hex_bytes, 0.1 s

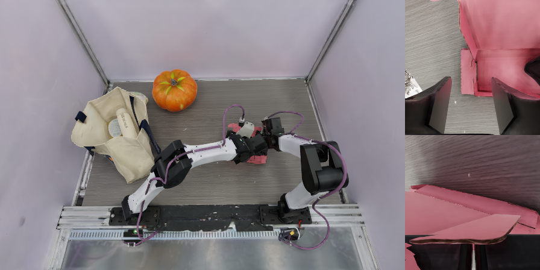R 197 945 455, -41 84 36, 84 50 -21, 0. L 113 899 452, -5 71 70, 95 26 -19, 56. Camera 962, -2 87 50, 100 2 0

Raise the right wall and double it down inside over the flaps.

800800800800800800FFF7F28128108008008005BB
